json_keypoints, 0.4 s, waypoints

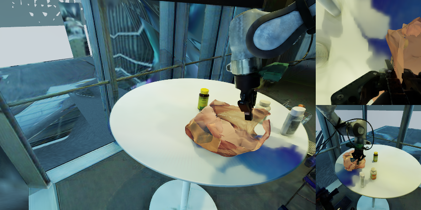R 508 36 88, -27 -8 -96, -25 97 -1, 7. Camera 281 567 404, 75 -45 -48, -53 -85 -2
{"arm": {"points": [539.7, 45.4, 203.0, 511.3, 23.0, 87.8, 504.6, 49.4, 87.6]}}

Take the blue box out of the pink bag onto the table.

{"arm": {"points": [539.8, 46.4, 204.2, 510.5, 27.1, 89.0, 505.2, 47.3, 88.9]}}
